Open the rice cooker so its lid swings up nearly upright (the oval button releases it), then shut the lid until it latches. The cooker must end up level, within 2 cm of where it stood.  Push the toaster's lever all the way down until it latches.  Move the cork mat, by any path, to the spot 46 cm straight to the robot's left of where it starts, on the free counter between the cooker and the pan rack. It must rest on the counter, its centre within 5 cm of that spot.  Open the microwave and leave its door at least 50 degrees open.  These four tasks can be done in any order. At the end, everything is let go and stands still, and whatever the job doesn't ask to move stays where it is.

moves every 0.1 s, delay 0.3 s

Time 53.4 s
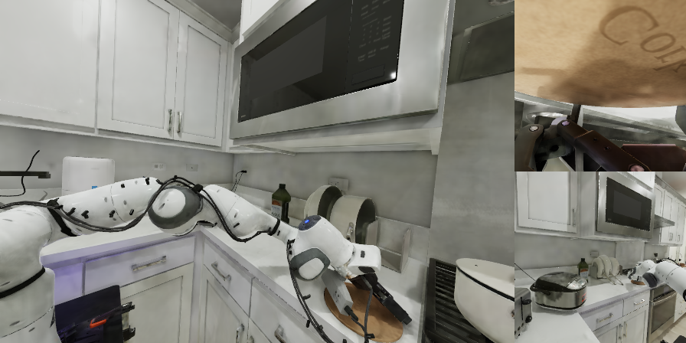C501 R605592366574567494506502600087e445533368

R438504483506525517500
R438504489507522517500
R437503494509520517500
R438503501510517517500
R439503506511515517500
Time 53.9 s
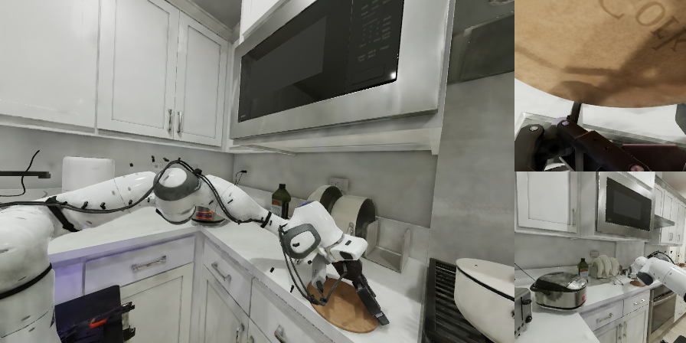C501 R589593362554580475538504592087e438524381

R440503511512513516500
R441503515513512516500
R441503518513511516500
R441503520514511516500
R442502521513511514500
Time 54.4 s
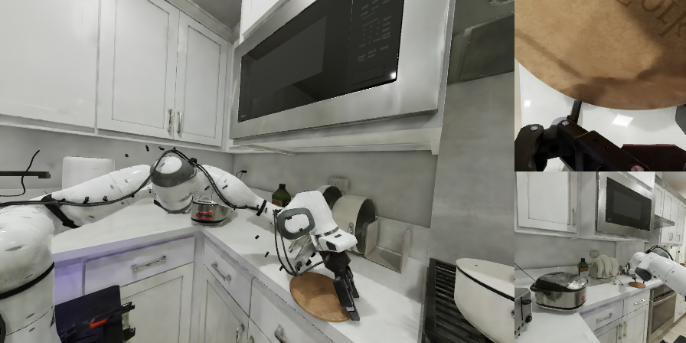C501 R573593363534590474555504584087e433516385

R442502522513511511500
R442502522511513508500
R441502522509514505500
R439501522507516503500
R438501522506517502500
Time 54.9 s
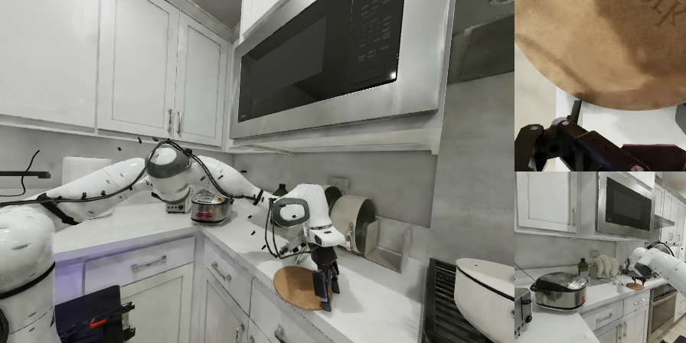C501 R560594368518596479565505576087e429510386

R439501524505518502500
R442501524505518502500
R446501527506516502500
R449501529506515502500
R452501534506513502500
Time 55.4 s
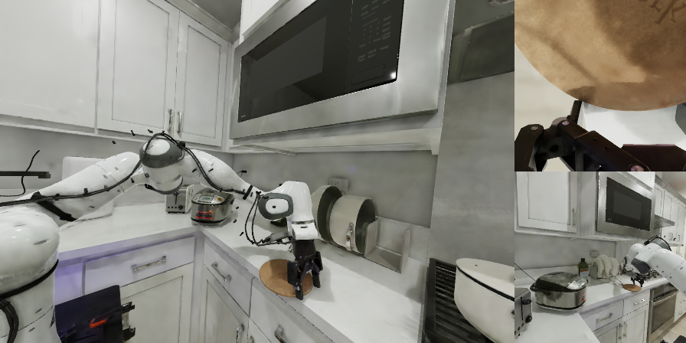C501 R545594375513597477579504561087e419504393

R455500539506511502500
R457500543506507502500
R459501545506505502500
R461500545505503502500
R462500544505502502500
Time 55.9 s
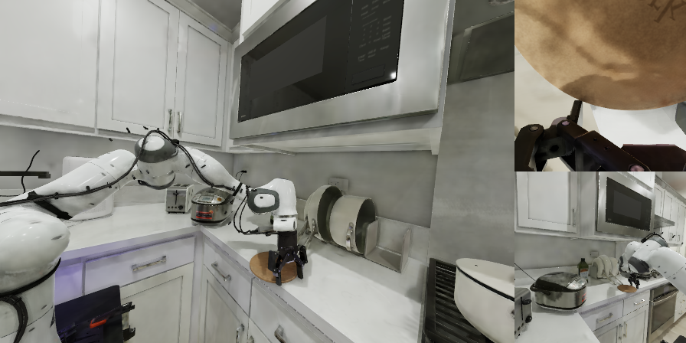C501 R532594388509597476589503546087e409501399

R463500544506501502500
R464500544506501503500
R464500544506501503500
R465499544506501503500
R465500546505500503500
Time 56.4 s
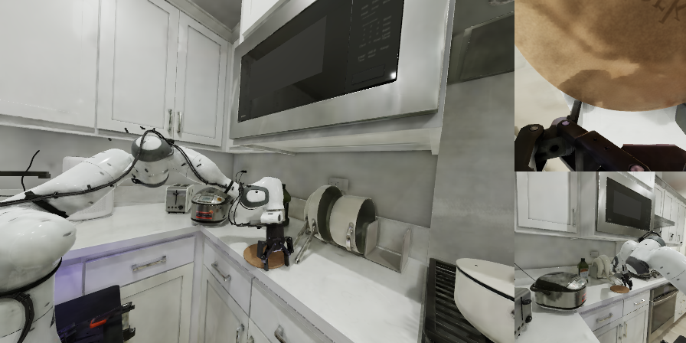C501 R523594405510596476590502543087e401500404

R466499548505500503500
R469499546505500504500
R472499543505500504500
R479488531505500503500
R484477521505500503500
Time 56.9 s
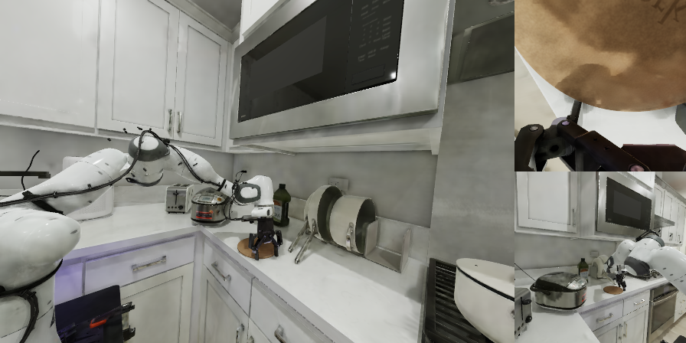C501 R515594419510596476590501543087e396500406

R487455513505500503500
R487436508506500504500
R486446507506500504500
R485464506507500504500
R485485505506499504500
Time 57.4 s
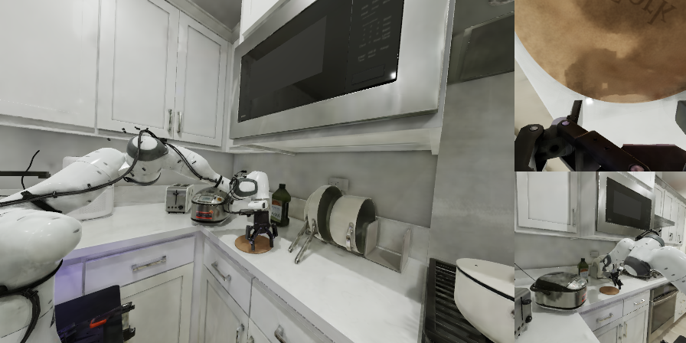C501 R512585428510596474590502543087e394499406

R486499504505499504500
R487504504504499504500
R487504504504499504500
R488503504504499503500
R490501503504499503500
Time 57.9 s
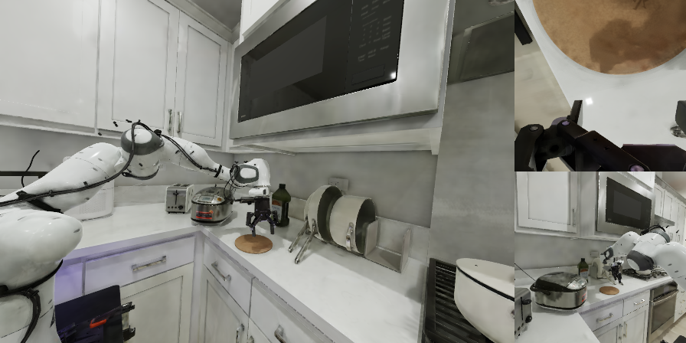C501 R512576429510597477591501542087e393494403

R493499502504499502500
R497498501503499501500
hold
hold
R503502500
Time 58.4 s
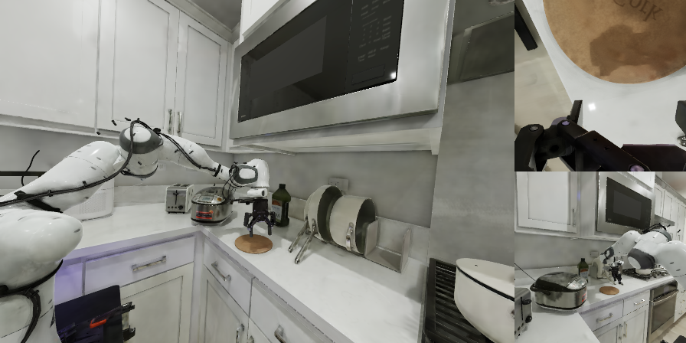C501 R508576430506598479591503542087e393492402

R504503500
R504502500
R504501500
R503501500
R503501499
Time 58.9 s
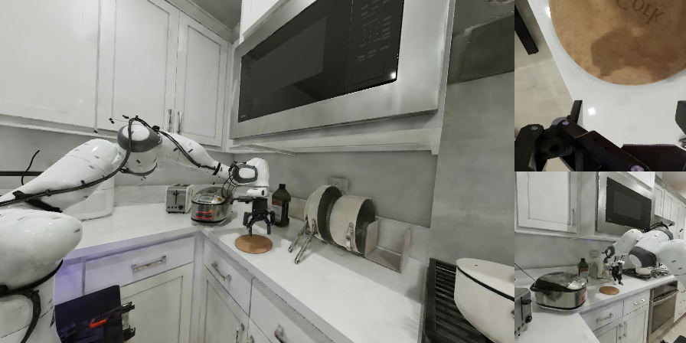C501 R508576430506598481590503543087e392491401

R502501499
R502501499
R502501499
R502501499
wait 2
R501498500
R501498500
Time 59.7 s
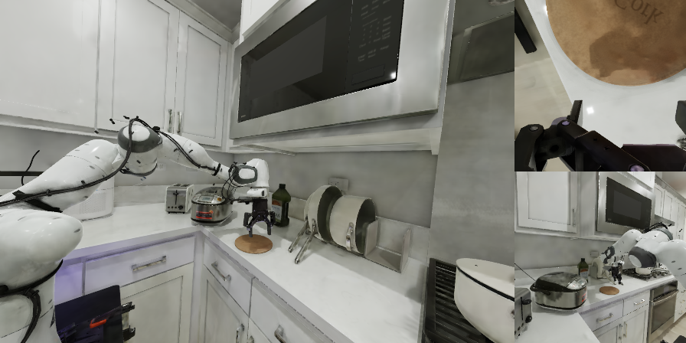C501 R508577430507598481590502544087e392491401

R501497500
R499496503501493497460
R496495506503485495460
R491495509504479494460
R484497508505476495460
R479497507506474495460
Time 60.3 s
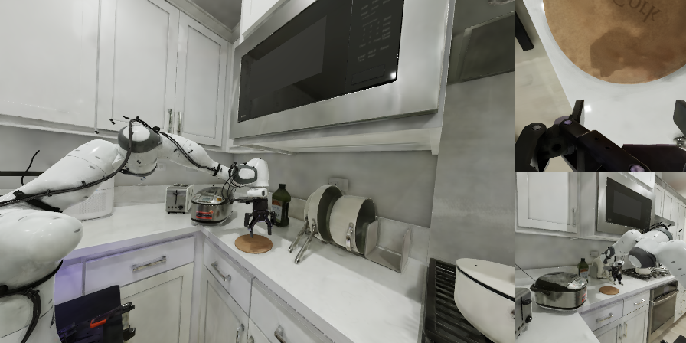C501 R510576430511597481587499549074e391491401

R478496506507474496460
R476497506508473497460
R476497506508473497466
R476497506508473497477
R476497506508473497486
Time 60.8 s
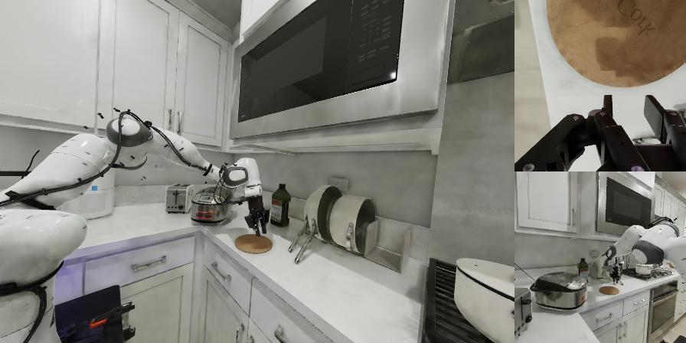C501 R509574435526596488569490571029e384485398

R476497507508473497500
R476497508508473497500
R476497509508472497500
R476497510508472497500
R476497511508472497500
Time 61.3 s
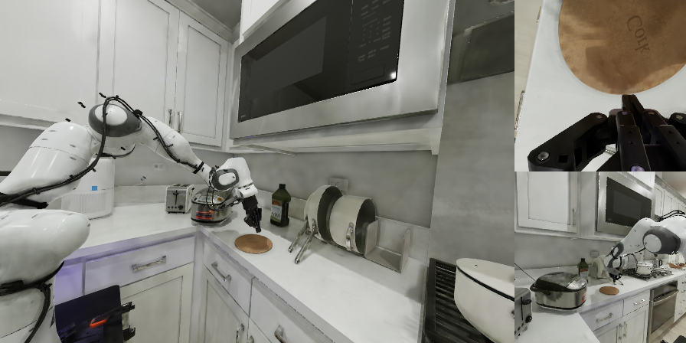C501 R506572438537593504538481591000e380476387

R476496512508472497500
R477495511508471496500
R479493510509471496500
R480491510509472496500
R480489509509472495500
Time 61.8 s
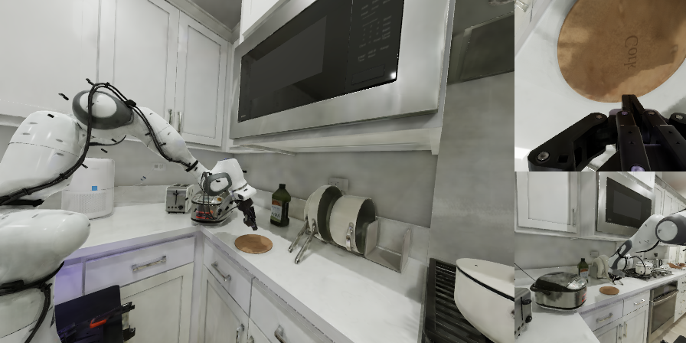C501 R502571441540590519507476597000e381470377

R481488509509473494500
R481488509508473494500
R482489508508473494500
R482489508507473493500
R472481515505474493500
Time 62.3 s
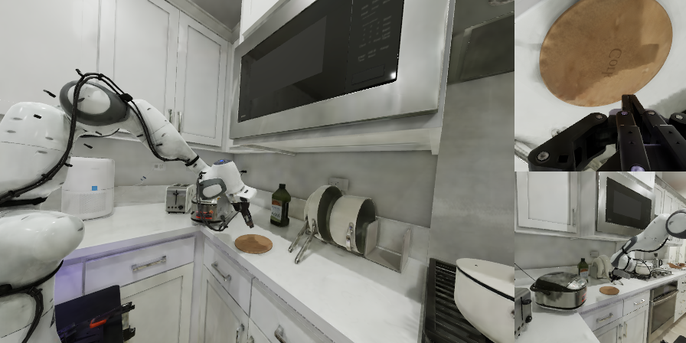C501 R498570445536585539471470591000e385467367

R460473524504475494500
R447462532503477494500
R437456534502477495500
R432452532501478495500
R431451530501479495500
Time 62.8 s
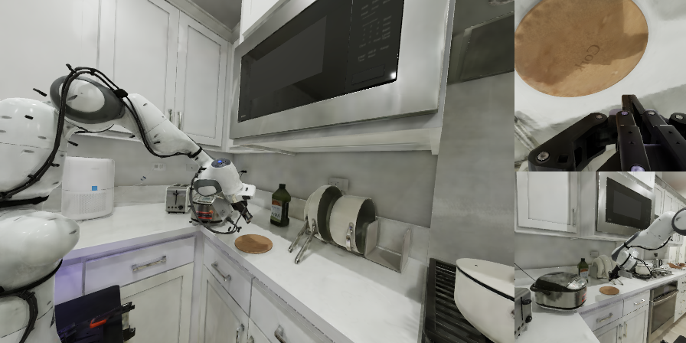C501 R491563452530579553439473574000e385465360

R431452528501480495500
R432453527501480496500
R433455526500481496500
R435455526499481496500
R436456526498481495500
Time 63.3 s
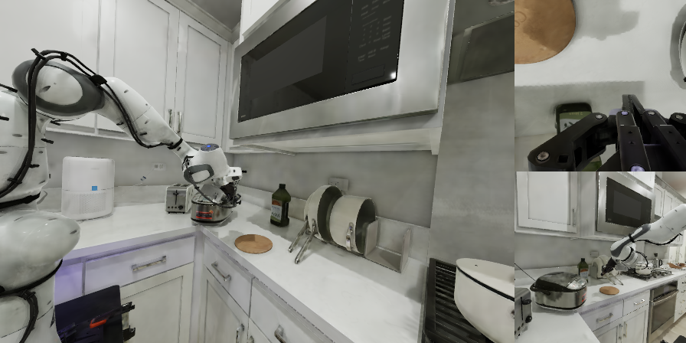C501 R469545467523577560418483554000e381463348

R438455526498482495500
R441454528498482495500
R442454529498482495500
R442454530497481494500
R443454531497481493500
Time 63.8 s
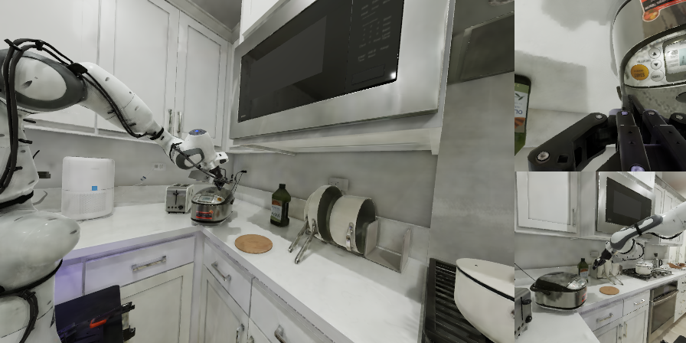C501 R446529479515576564405492531000e377462341

R460467521497486495500
R478481511497492498500
R493494502497496499500
R500500499498498500500
hold
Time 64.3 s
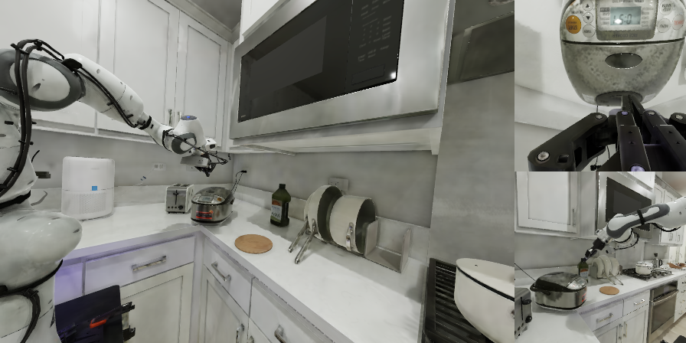C501 R428514490508575565401500512000e375462340

hold
hold
hold
hold
hold
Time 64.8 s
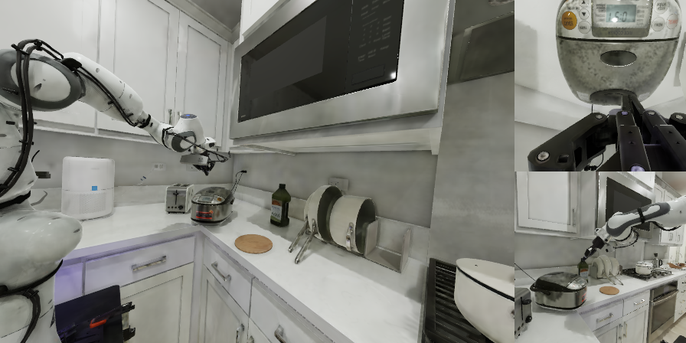C501 R428514489507576564401500511000e375462340

hold
hold
hold
hold
R500510510
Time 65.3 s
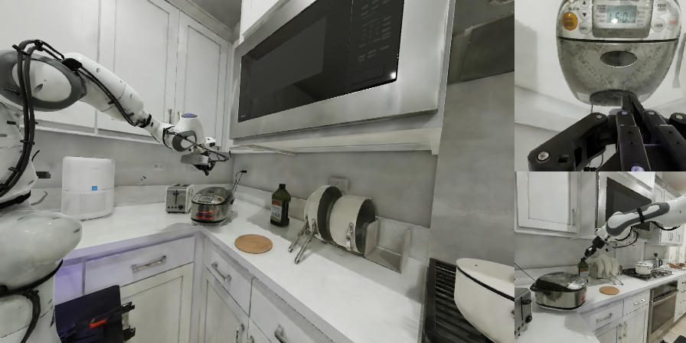C501 R428514490507577564401500510000e375462341

R500520521
R500529530
R501534538501499499500
R502535542
R503534543
R504531537
R504528530
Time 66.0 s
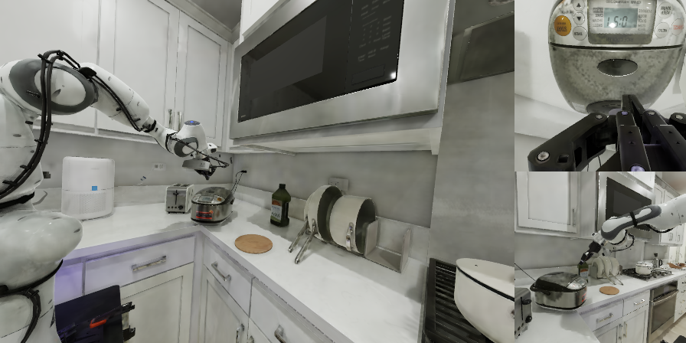C501 R428523496505578563400499509000e376462348

R504526523
R503524518
R502517514
R501511511
R501507509
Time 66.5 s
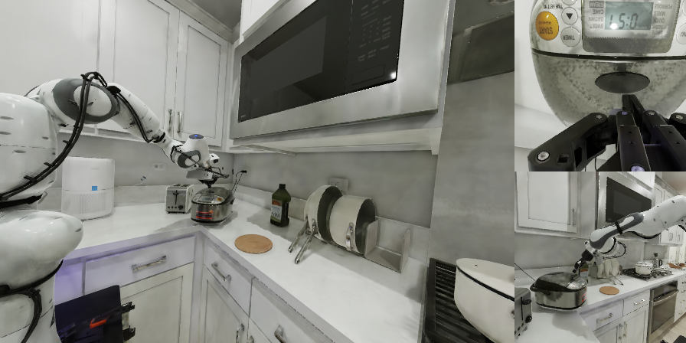C501 R428537506504578562400499508000e377464362

R500505507
R499510506
R499518504
R499525504
R499529504
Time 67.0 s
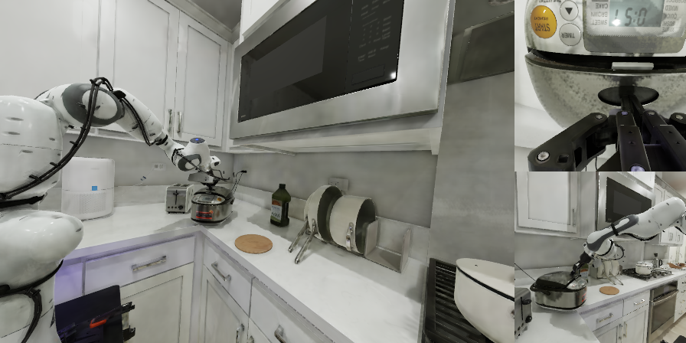C501 R429537509505576564400499508000e377465365

R499530504
R499530504
R498516499
R498503494
R497489490
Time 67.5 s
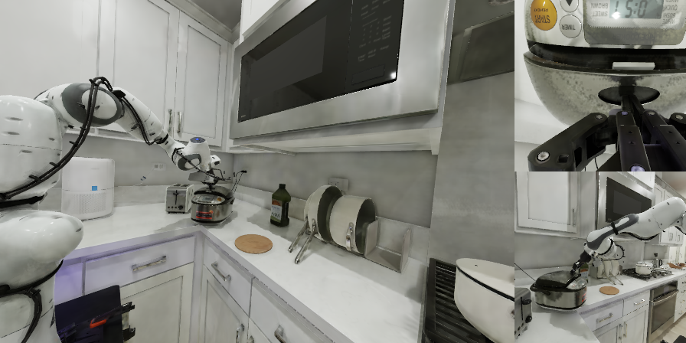C501 R429536510504575565400499508000e377465364

R497478485
R496464479501502500500
R496450476506503501500
R495440478510504501500
R493438480512505501500
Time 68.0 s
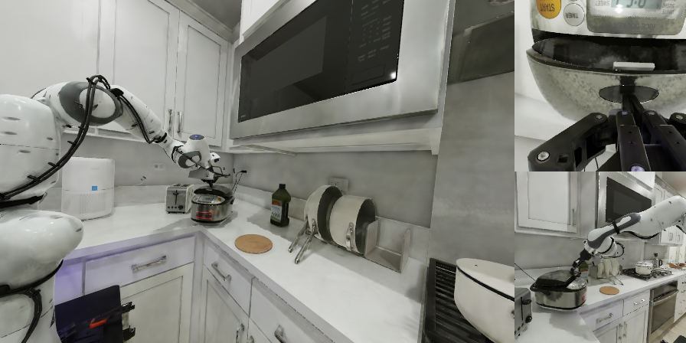C501 R429530509506575565400502508000e377464361

R489443500513505500500
R486448521514504499500
R484453542515504498500
R485455557516505498500
R487456567517505499500
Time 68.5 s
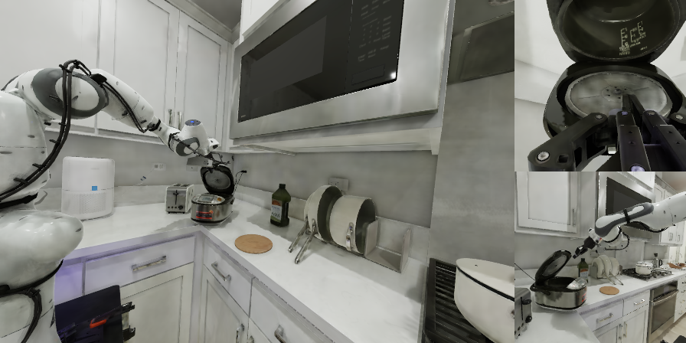C501 R429507507509565575401501511000e376463355

R490457572517505499500
R492457575517505499500
R493456576517505499500
R496466571515505500500
R499477567513504500500
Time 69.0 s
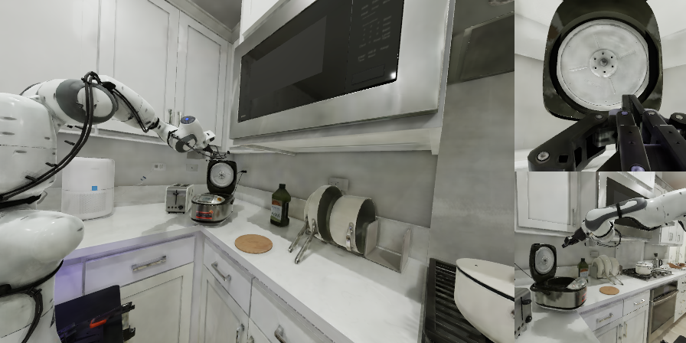C501 R423492525512552585401502513000e375464363

R502485563512503501500
R504489547510503501500
R506492546509503500500
R508494547509503500500
R507494549510502500500
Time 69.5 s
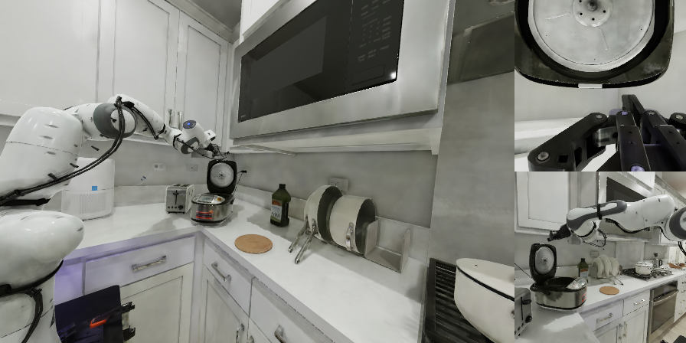C501 R421484547514541590401501515000e375472382

R506494543509502501500
R506495540509502501500
R506493535509502501500
R504492532508502502500
R503492528508502502500
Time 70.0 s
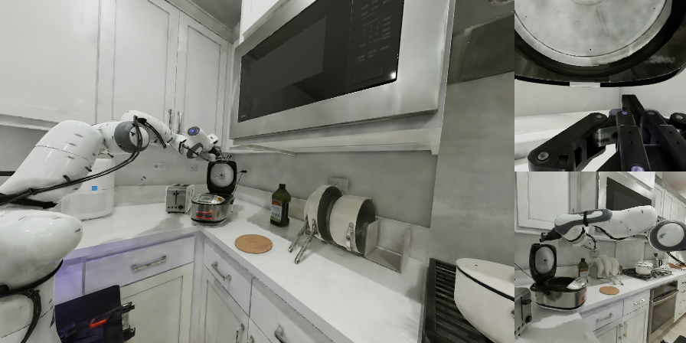C501 R423486561515536592401502515000e377482396

R503492524507502502500
R502492520506502502500
R502493516505502502500
R502493514505501501500
R503494513504501501500
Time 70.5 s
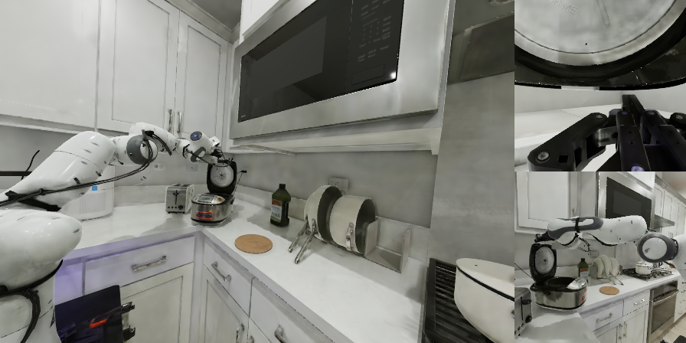C501 R424486571516530594401502516000e379492405

R503494513504501501500
R502495510503501502500
R502495507502501502500
R501495505
R501494503
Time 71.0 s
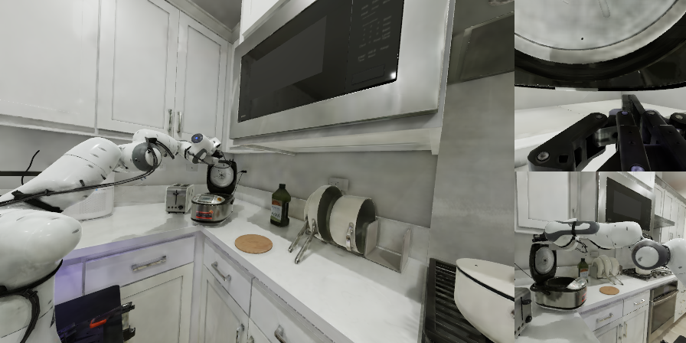C501 R424486575516527595401502516000e380497409

R501494502
R501495501
R502497501
hold
hold
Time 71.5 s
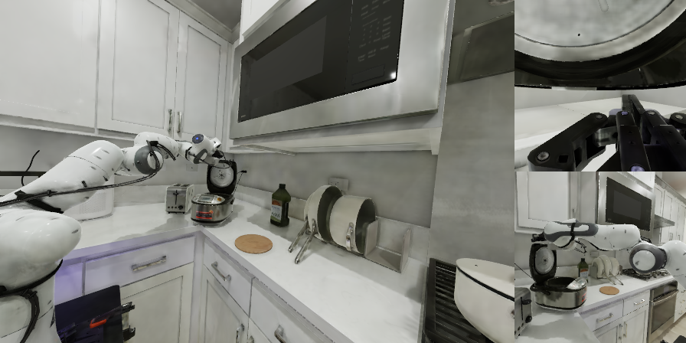C501 R424485576516527595401500516000e381500411

hold
hold
hold
hold
R499508500498500500500
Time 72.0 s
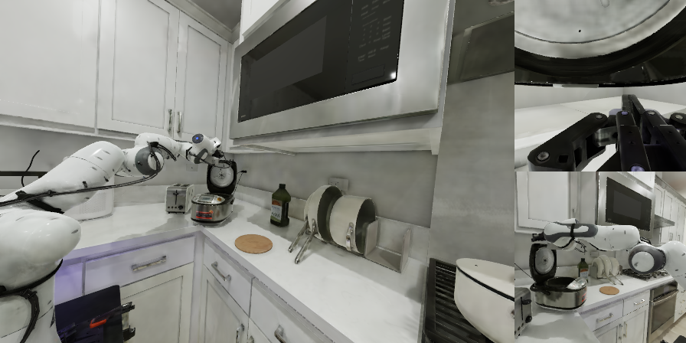C501 R425485576516526595401500517000e381501411

R500516501496500500500
R500523502495501501500
R500526503494501501500
R499527501493501501500
R497526499491500501500
R497527492486500503500
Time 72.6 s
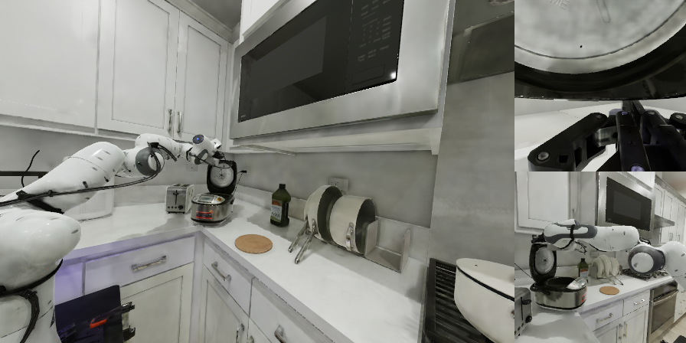C501 R425490577516530594402500517000e381501412

R496528485481500504500
R496528477478500505500
R495528470477500505500
R494527462477500506500
R494527456478500506500
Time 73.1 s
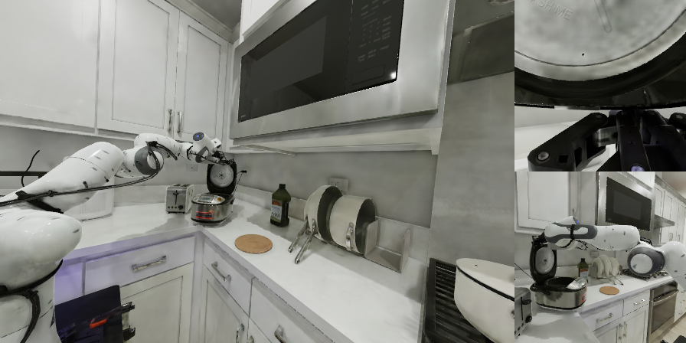C501 R425490575517541590402501518000e381500411

R493530448480500505500
R493533442482499505500
R493534444485499505500
R492538440486499505500
R491542437486499504500
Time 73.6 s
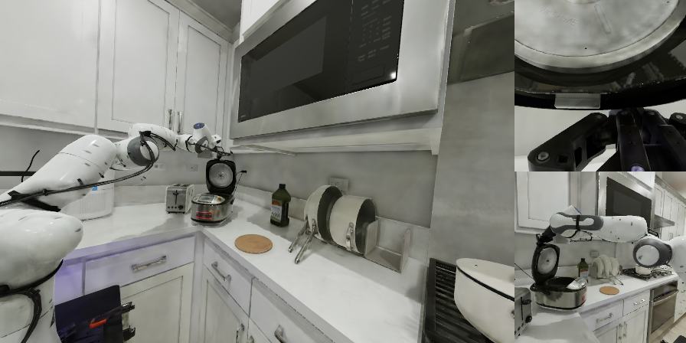C501 R424492565516557581402502518000e379492405

R489543435486498503500
R487545435487498503500
R486549436488498504500
R487552437488498504500
R487556440490498503500
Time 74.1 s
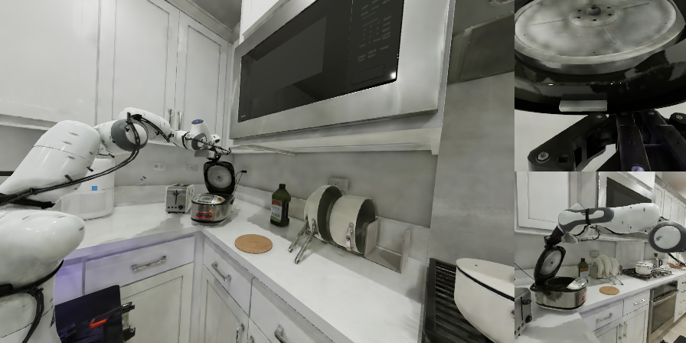C501 R424498549515567572402501519000e376479392

R487555443492498503500
R486551446494498502500
R484552450496498502500
R483552453498497501500
R483546459499497501500
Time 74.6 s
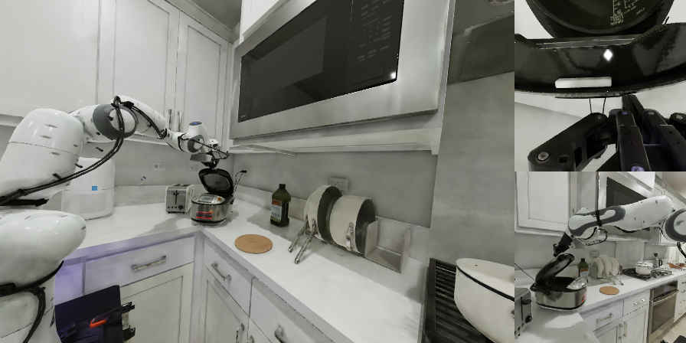C501 R424512533513575564402501520000e375471380

R483546462500497501500
R483546465500496500500
R483544469500496500500
R483541473500496500500
R483536477501496500500
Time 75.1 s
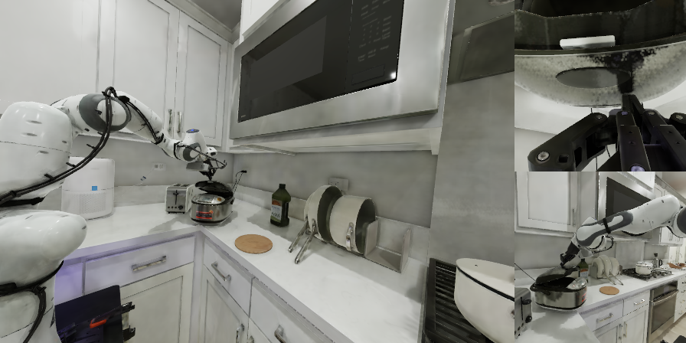C501 R424526523513577562402500521000e375468373

R483532480502496500500
R483532481500496501500
R483535480498496501500
R483536481497496501500
R484538480497496501500
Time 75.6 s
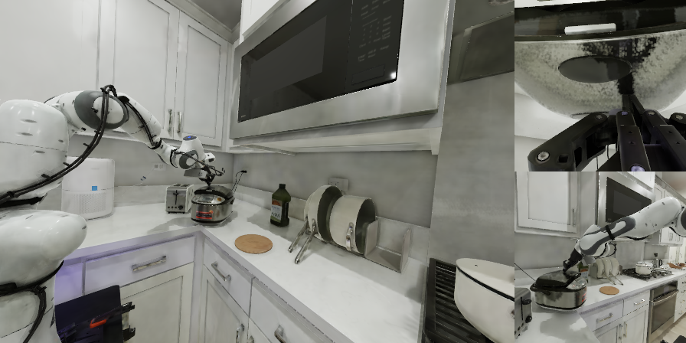C501 R423533520514575564402501521000e375467371

R484541480497496502500
R484543480496496502500
R484545480495496502500
R484546480495496501500
R484548480495496501500
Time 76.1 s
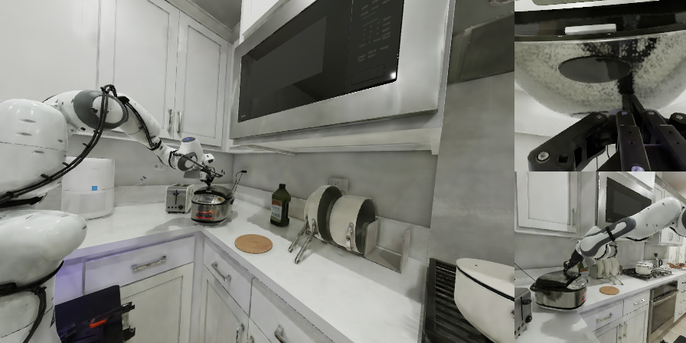C501 R423534519514574566402500521000e375466370

R484549481495496501500
R484550481495496502500
R484550481494497502500
R484550482494497501500
R485548484495497501500
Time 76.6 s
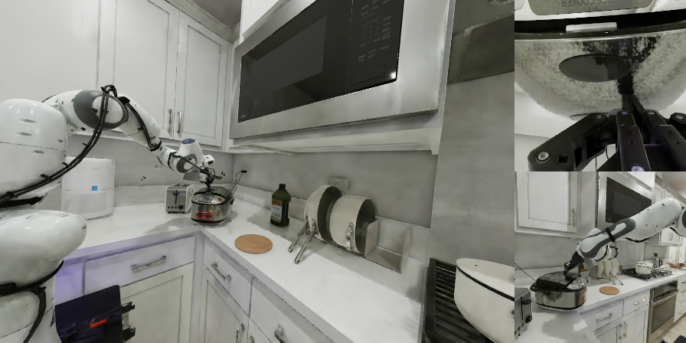C501 R423536519514573566402500520000e375466370

R500500500500500500500
R500500500
hold
R497502499
R477491490499499503500
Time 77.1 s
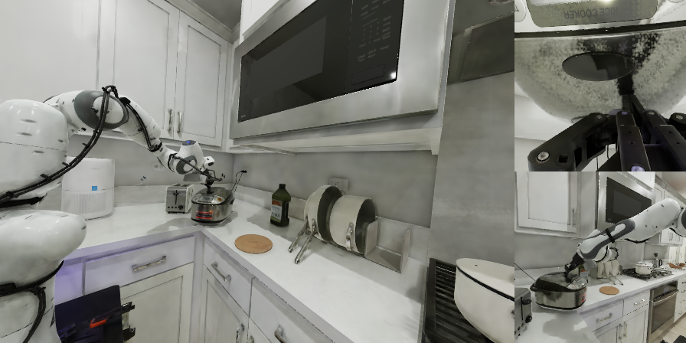C501 R424537518514574566402500521000e375467371

R459479482498500506500
R443466474498500508500
R434458466499500510500
R431456459499500511500
R431459454498500511500
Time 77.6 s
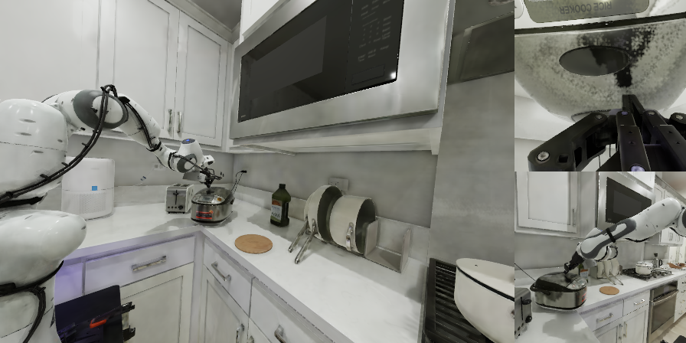C501 R420533518514575565403498523000e375466367

R449475461499499508500
R466489471499498505500
R481502479499498503500
R488508486
R489508489
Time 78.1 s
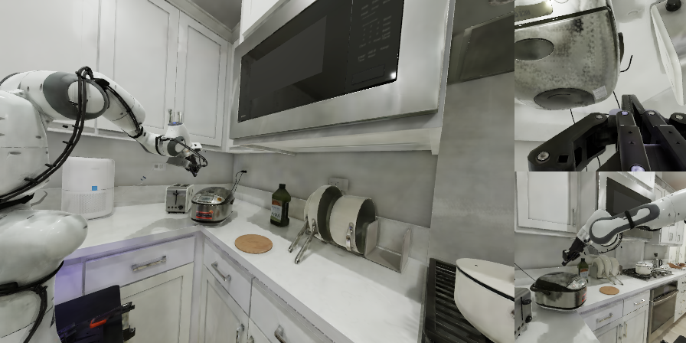C501 R401517509506577564404487525000e374462354

R489507490
R490504492
R491500493
R495497496
R498497498
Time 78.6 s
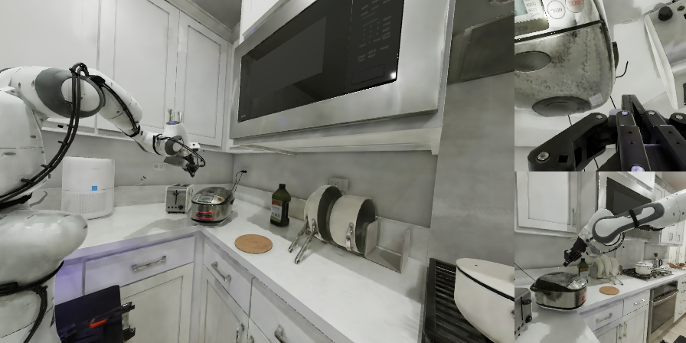C501 R399520507505578562404487524000e374462351

hold
R501500502
R501501504
R501501504
R501500504
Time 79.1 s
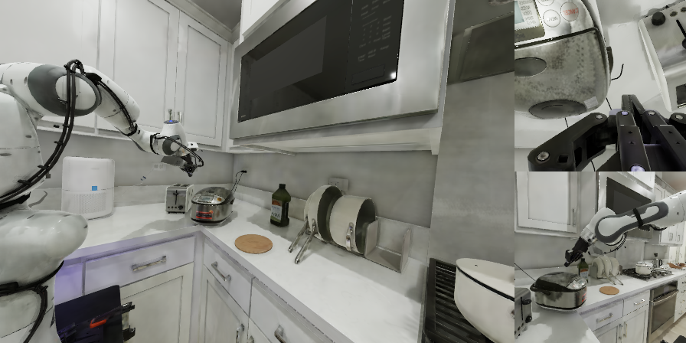C501 R398519505504578563404486524000e374462348

R501501504
R501501504
R501501503
R501501503
R501500502
hold
